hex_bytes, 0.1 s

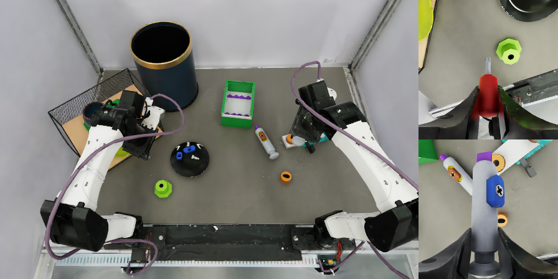R 258 753 435, 6 86 51, 93 14 -35, 32. L -231 777 381, 11 96 25, 91 1 -42, 22. Camera 965, -3 87 48, 100 3 0

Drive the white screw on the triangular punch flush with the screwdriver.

85E8207F781C7A18DEFFF800800800800800800FFF
